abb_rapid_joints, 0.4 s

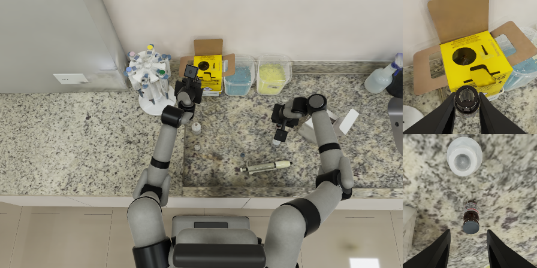R joints -37 39 -25 -73 -57 -65 -71, 499 -279 70, 5 -3 -100, 30 95 -1, 39. L joints -12 6 -12 -117 14 63 0, 608 66 213, 82 -30 -49, -34 -94 0, 25. Camera 15 27 1242, 35 2 -94, 1 -100 -1
T_ROB_R: MoveAbsJ [-37.3,39.5,-25.3,-73.2,-56.5,-65.2,-70.7], vmax, fine, tool0;
T_ROB_R: g_MoveTo 38.6;
T_ROB_L: MoveAbsJ [-11.6,6.4,-12.0,-117.4,13.8,63.5,0.3], vmax, fine, tool0;
T_ROB_L: g_MoveTo 24.7;

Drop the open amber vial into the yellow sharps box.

T_ROB_R: g_MoveTo 38.1;
T_ROB_L: MoveAbsJ [-13.3,3.3,-11.4,-115.0,10.6,64.7,-0.3], vmax, fine, tool0;
T_ROB_L: g_MoveTo 14.2;
